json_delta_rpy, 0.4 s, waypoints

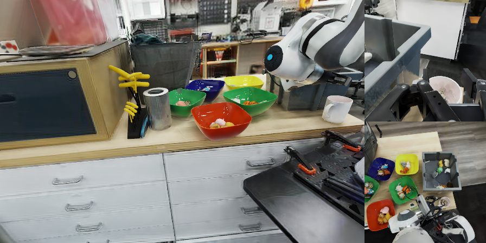R 279 -194 171, -5 -94 -34, -100 5 -1, 49. Camera -98 578 398, 82 -33 -47, -41 -91 -7

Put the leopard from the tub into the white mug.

{"arm": {"position": {"x": -11.3, "y": 11.8, "z": 40.4}, "rotation": {"roll": -1.1, "pitch": 0.6, "yaw": 0.5}}}
